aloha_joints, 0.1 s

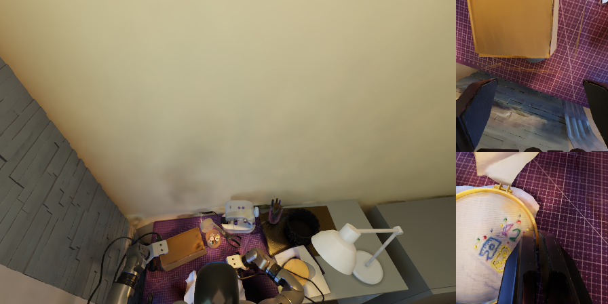R joints -39 -40 45 0 14 10 62, 203 -12 41, -21 73 -65, 96 26 -1, 3. L joints -88 108 -79 -12 -28 29 -65, 236 292 158, 18 -12 -98, -93 -35 -12, 72. Camera -88 -34 1122, 69 0 -72, -3 -100 -3
[-1.529, 1.893, -1.386, -0.211, -0.483, 0.508, -1.138, 0.88, -0.677, -0.697, 0.777, -0.001, 0.238, 0.172, 1.086, 0.04]

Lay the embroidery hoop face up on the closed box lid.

[-1.529, 1.893, -1.386, -0.211, -0.483, 0.508, -1.138, 0.89, -0.691, -0.723, 0.761, -0.062, 0.265, 0.227, 1.099, 0.00]
